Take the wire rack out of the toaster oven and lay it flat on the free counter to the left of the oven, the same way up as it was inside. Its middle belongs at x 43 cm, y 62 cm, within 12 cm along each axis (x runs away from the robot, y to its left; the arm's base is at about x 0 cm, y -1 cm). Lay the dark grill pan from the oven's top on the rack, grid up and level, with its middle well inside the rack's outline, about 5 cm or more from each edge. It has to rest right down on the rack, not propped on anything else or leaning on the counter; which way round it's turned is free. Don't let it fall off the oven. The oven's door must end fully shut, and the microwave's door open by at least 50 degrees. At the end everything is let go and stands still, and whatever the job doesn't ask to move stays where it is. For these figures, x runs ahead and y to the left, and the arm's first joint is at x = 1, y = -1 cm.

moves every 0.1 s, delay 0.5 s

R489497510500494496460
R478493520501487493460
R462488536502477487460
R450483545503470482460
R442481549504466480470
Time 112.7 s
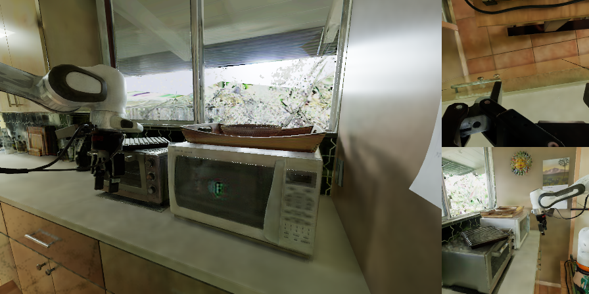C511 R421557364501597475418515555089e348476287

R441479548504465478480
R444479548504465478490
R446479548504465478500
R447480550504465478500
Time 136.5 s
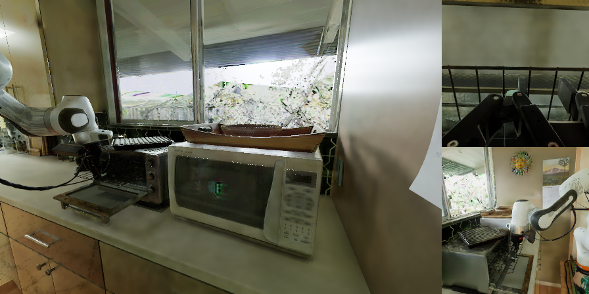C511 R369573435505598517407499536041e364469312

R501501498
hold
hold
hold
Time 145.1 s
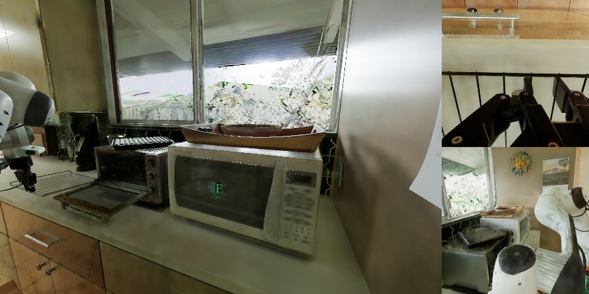C511 R272595452503600509408499538030e355493369

R483508494
R483503495
R483501495
R483501495502498501515
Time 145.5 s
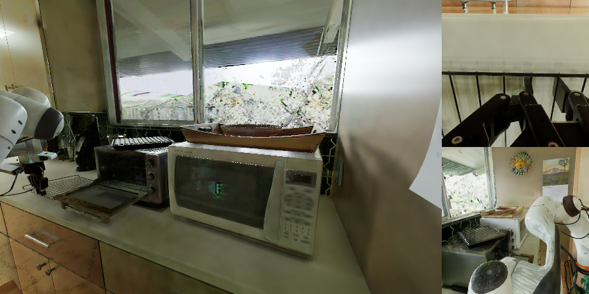C511 R273604460503600506408500539030e354501377

R485501495502499501515
R490500497502499501515
R496500499501500500508
hold
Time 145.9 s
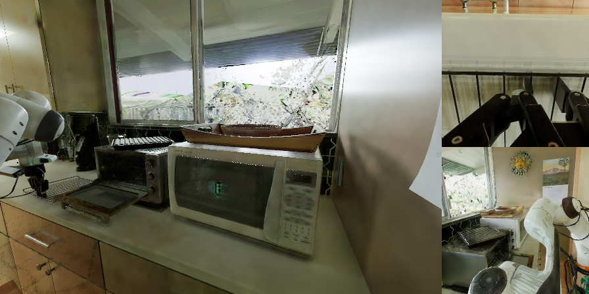C511 R273606460504600506408501538030e353503378

R502500501
R502500501
hold
hold
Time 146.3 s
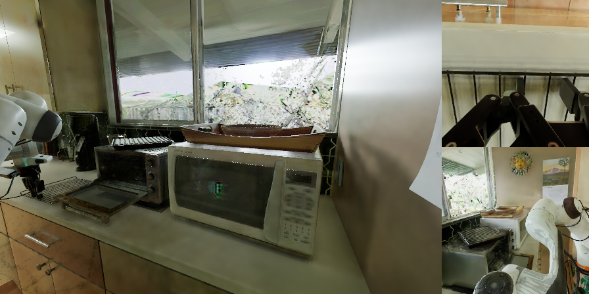C511 R269607459503600507407500536045e351503378

hold
hold
hold
hold
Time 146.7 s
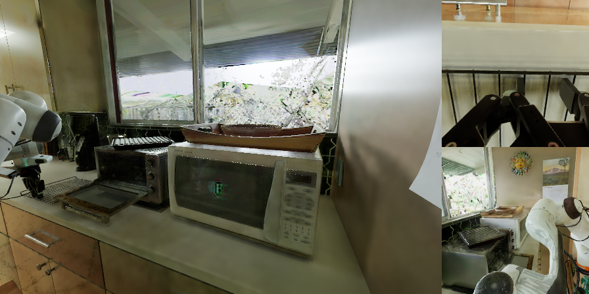C511 R269607459503600508407500536045e351503378

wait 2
R500484497
R499469495
R512452491500496494540
R527439486500491488540
R547433482501484479540
R560431480502479474533
R570433479502476470523
R575437478503475467514
R578440477503474466505
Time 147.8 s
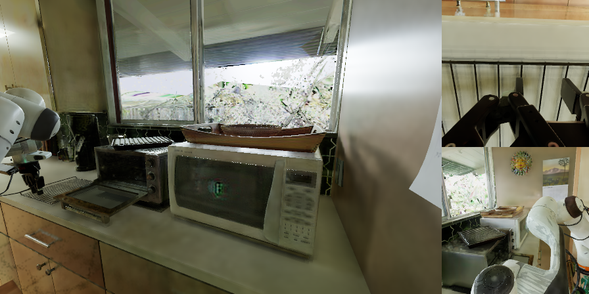C511 R269600460505599510407501536052e351501376

R580441477503474465500
R582440478503474465500
R584439478503475465500
R586439477503475465500
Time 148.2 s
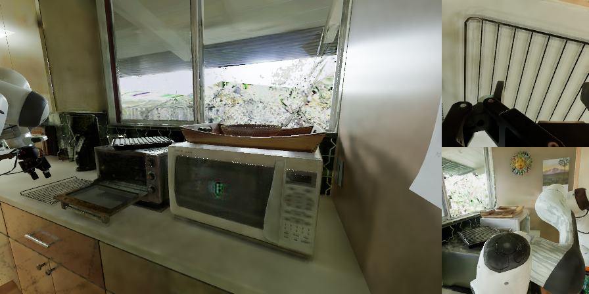C511 R284580458525596515404522519087e352491367

R586439476503475464500
R585440475503475464500
R582442475503474465500
R576449476502476468500
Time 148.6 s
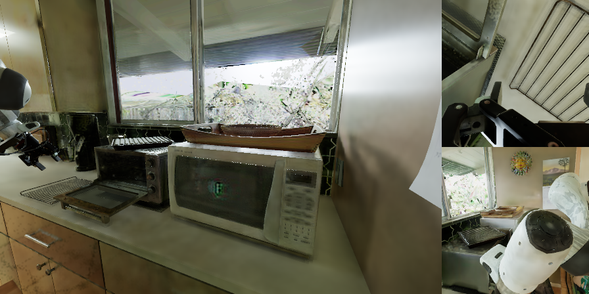C511 R302562455549582529414551498089e353481353

R570455476502478471500
R556467478501483477500
R544477480500487481500
R529489484498491487500
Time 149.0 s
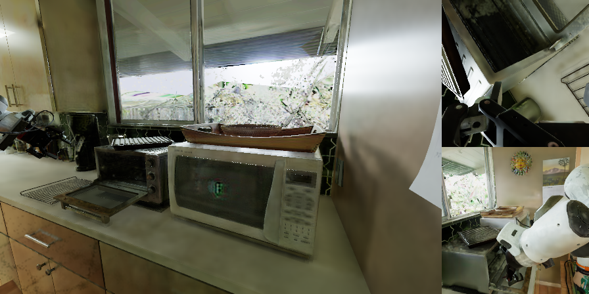C511 R323543452564562546438577484089e356473333

R518498489498494492500
R511503493497496495500
R508505496497497496500
R507505498497498497500
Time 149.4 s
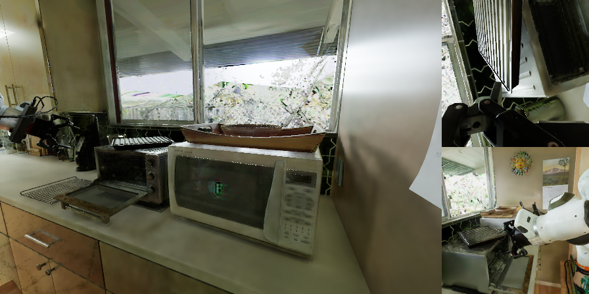C511 R340529449567542561463590478089e358470312

R506505498498498497500
R506504498498499498500
R504502498
R501500498
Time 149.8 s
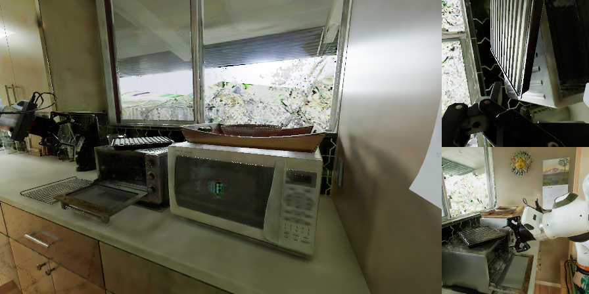C511 R344526446567538564470593477089e358470304

hold
R498500499
R498500500
hold
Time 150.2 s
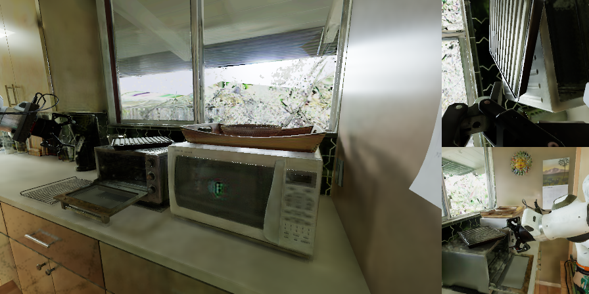C511 R346527446567538564472593475089e358470303

hold
hold
R513508507504500497500
R526516514507500493500
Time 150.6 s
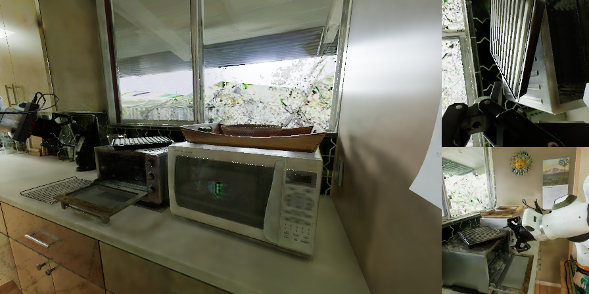C511 R346527446567537565473593474089e358471302

R546528525513500488500
R558539532516500485500
R559542537516500486500
R555541538514499488500
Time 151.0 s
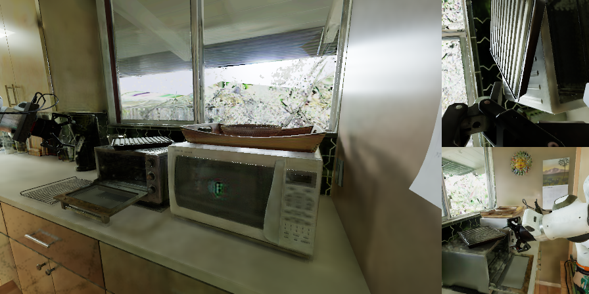C511 R346527446567537565474593474089e357471302

R545530539510500492500
R537521539508500496500
R524516534505500499500
R516514530504500500500
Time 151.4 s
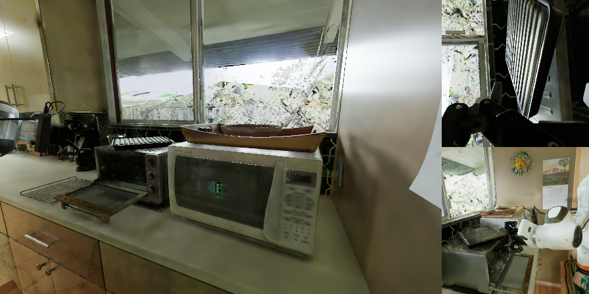C511 R361532452571519568487598486089e357470307

R508517522504500501500
R502521516504500501500
R499517511503499501500
R498510510
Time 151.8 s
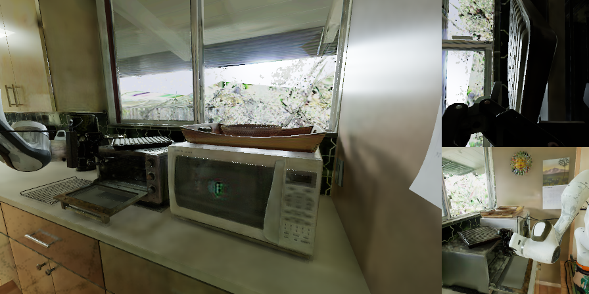C511 R377542461572507569496600493089e359470321

R497509508
R497509508
R492509504
R488509500
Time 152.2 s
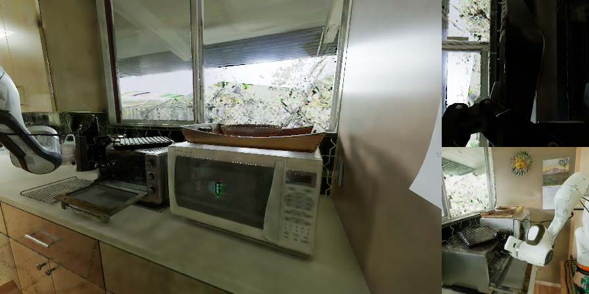C511 R380546465572506569497600495089e361471328

R484509495
R480509491
R479509487
R479509484
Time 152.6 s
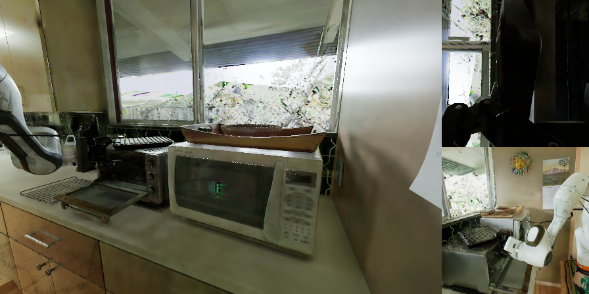C511 R380547465572505569497600495089e361471329

R480509481
R480509478
R481509476
R481509475
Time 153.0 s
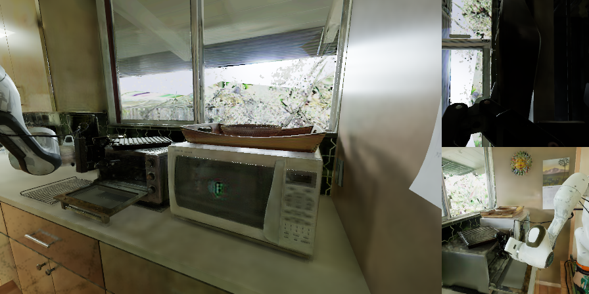C511 R378547465571505570497600496089e361471329

R482509475
R482509475
R487509479
R491509483
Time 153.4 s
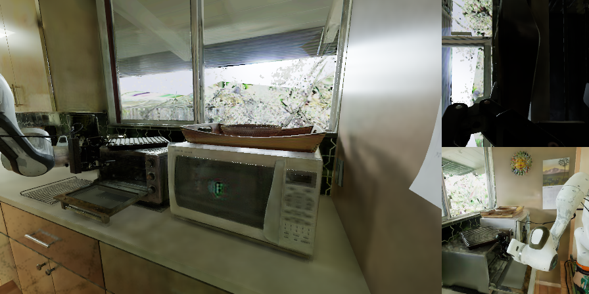C511 R373547463571505570497600497089e360471328

R496498487
R498487490
R500479492502501498500
R501470496504501495500
